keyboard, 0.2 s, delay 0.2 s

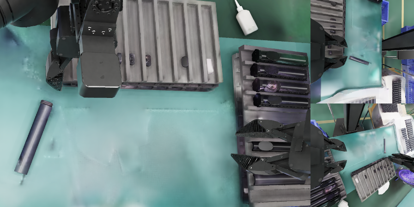R 401 632 61, -41 90 12, 28 0 96, 36. L 97 659 154, 3 94 -34, -100 1 -5, 34. Camera 748, 34 92 19, 94 -35 0

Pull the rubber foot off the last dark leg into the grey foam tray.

R> a25 r3 w13 i2 e3 j4 L> a3 f25 s3 i1 e3
